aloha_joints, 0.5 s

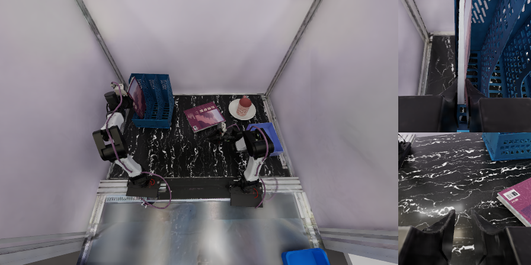R joints 14 108 29 70 -73 -5, 278 -68 100, 5 100 -4, 100 -5 -4, 23. L joints 23 97 67 8 21 4, 480 452 205, 94 2 -34, 4 -100 6, 6. Camera -189 -31 975, 50 2 -86, 5 -100 1
[0.398, 1.686, 1.170, 0.141, 0.361, 0.072, 0.07, 0.239, 1.876, 0.507, 1.222, -1.277, -0.094, 0.27]

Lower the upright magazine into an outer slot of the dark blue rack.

[0.400, 1.672, 1.152, 0.129, 0.361, 0.078, 0.24, 0.263, 1.877, 0.505, 1.230, -1.191, 0.042, 0.27]
